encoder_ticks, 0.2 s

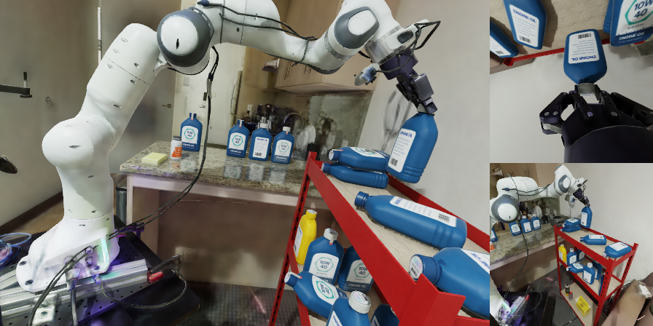R joints -35 27 -9 -62 -16 130 27, 600 -589 378, 30 -64 -71, 90 43 0, 41. Camera -196 -661 342, 75 61 -27, 66 -74 15
1652,2353,1947,1340,1871,3525,2360,41

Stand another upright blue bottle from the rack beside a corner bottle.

1651,2351,1949,1339,1873,3524,2357,1
